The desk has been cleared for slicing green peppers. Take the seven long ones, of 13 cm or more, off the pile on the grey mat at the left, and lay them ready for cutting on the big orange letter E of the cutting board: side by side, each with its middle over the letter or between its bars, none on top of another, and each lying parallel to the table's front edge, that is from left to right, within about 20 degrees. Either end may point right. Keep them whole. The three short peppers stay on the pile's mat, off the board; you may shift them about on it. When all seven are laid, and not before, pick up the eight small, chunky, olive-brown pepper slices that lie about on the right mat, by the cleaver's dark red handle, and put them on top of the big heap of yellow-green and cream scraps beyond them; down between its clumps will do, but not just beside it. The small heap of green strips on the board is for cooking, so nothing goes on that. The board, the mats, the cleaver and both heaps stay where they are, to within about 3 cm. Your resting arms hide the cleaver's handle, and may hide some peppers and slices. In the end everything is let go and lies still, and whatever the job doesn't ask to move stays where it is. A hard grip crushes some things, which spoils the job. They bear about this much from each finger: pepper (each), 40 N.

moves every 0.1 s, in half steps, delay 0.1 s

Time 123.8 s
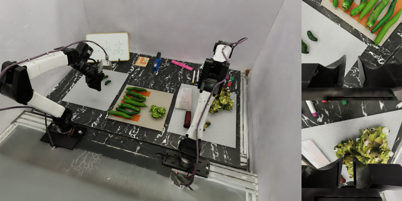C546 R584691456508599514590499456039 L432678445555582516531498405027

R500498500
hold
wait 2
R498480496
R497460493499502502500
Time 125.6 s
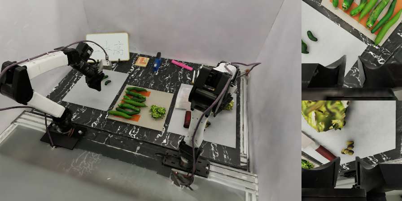C546 R572691408506600506572500431039 L432678445555582516531498405027

R503554492495508504500
R502544494495506504500
R501538491494506505500
R499538487491506506500
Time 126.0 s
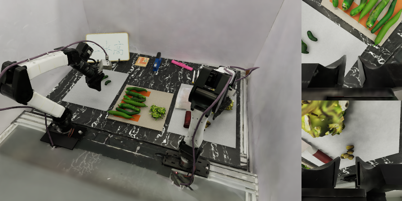C546 R573693409507599508572500430039 L432678445555582516531498405027

R498538486491506506500
R497538483490506507500
R496532485491506506500
R499518492495504504500
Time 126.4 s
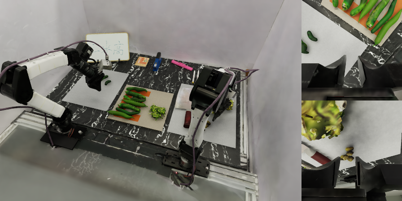C546 R573697407505600505571500429039 L432678445555582516531498405027

R500506500
R502500501
hold
hold
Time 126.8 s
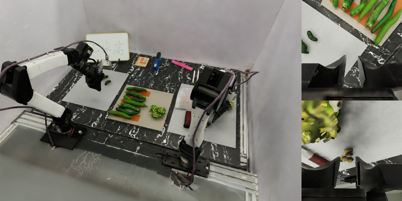C546 R573698407505600504570500429039 L432678445555582516531498405027

hold
R500512503501488498500
R503526507502478497500
R502538504501480498500
R499544504500484500500
